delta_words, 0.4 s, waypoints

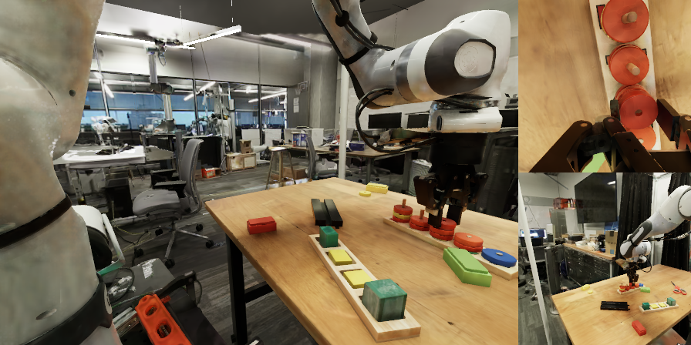R 355 187 384, 0 100 0, 98 0 18, 36. Camera 237, -1 21 98, 100 3 0

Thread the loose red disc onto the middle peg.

R left 1 down 2 tipaway 0 open 14
